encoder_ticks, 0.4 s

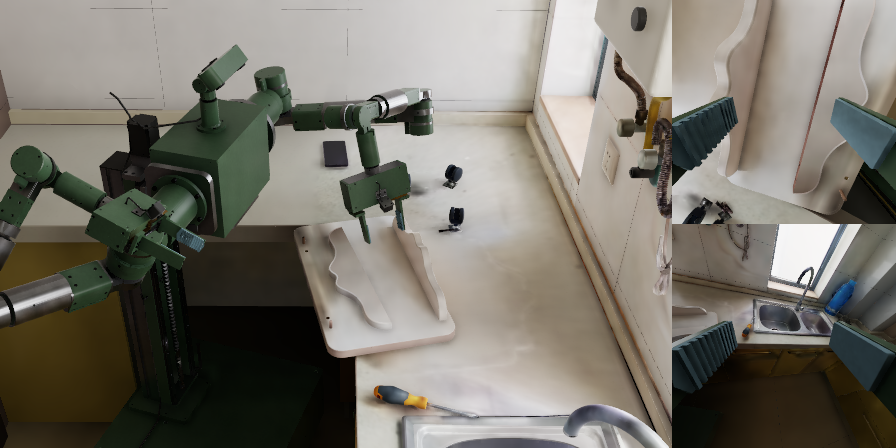R joints 152 26 -57 -128 126 92 30, 184 -473 413, 93 -1 -37, 10 -95 29, 86. L joints -9 86 -15 -108 -88 99 -59, 395 65 146, 24 -11 -96, -70 -71 -10, 86. Camera 775 -1443 1226, -26 78 -56, 95 31 0
3783,2345,1395,590,3479,3099,2390,86,1943,3023,1878,816,1043,3178,1381,86

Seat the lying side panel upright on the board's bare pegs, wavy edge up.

3783,2345,1395,590,3479,3099,2390,86,1940,3139,2012,907,913,3081,1475,86
